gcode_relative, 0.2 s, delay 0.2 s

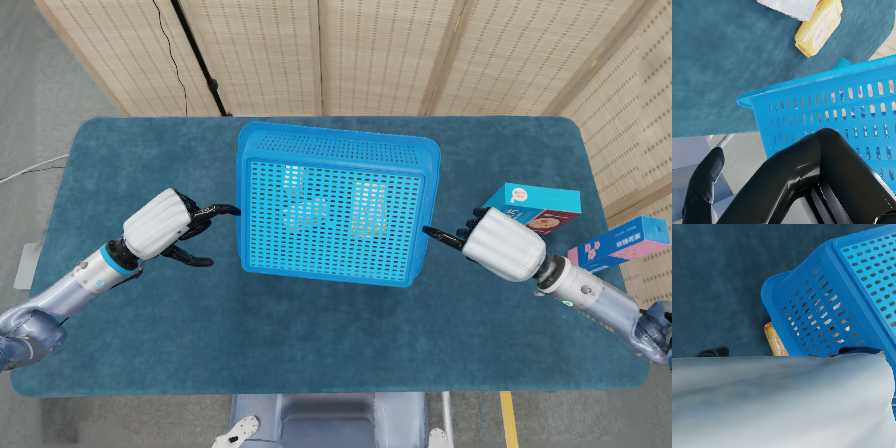R 424 -205 265, 24 48 -84, 24 81 54, 99, tips -12 72 137, -19 157 139, -24 80 87, -36 83 68, -53 81 63. L 427 180 263, -5 -78 -63, 58 -53 62, 100, tips 5 66 139, 17 156 141, 23 76 89, 35 81 71, 51 82 61. Camera 220 -12 840, 38 0 -93, 2 -100 1

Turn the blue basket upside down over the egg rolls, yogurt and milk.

T1 G91 G1 X10.1 Y3.6 Z-3.2 A1.8 B5.9 C-2.9 S105.0
T2 G91 G1 X11.7 Y-2.0 Z-0.8 A-0.6 B5.9 C3.0 S105.0
